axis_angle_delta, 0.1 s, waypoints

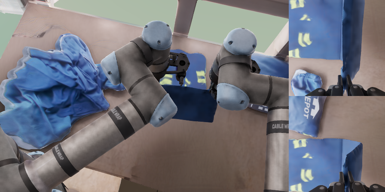R 510 -130 332, 0 0 -100, -98 -19 0, 9. L 478 72 331, 0 0 -100, -98 -19 0, 9. Camera 82 0 1247, 35 9 -93, 26 -97 0

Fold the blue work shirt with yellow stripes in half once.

right position: 10.9 1.9 -1.0; rotation: 0.35 0.40 -0.85 0.2; gripper: 0.0
left position: 10.9 1.9 -1.0; rotation: 0.61 -0.07 -0.79 0.3; gripper: 0.0
